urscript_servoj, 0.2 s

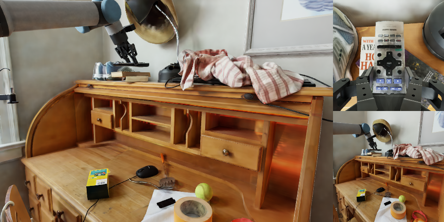R joints -182 -59 44 -108 -91 3, 820 95 521, 54 -5 -84, -9 -100 0, 47. Camera 153 -654 442, 78 61 -17, 62 -79 1
servoj([-3.1822, -1.0298, 0.7603, -1.8775, -1.5953, 0.0457])
rq_move(115)

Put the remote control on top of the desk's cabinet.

servoj([-3.1674, -0.9708, 0.6801, -1.8497, -1.6038, 0.0423])
rq_move(236)
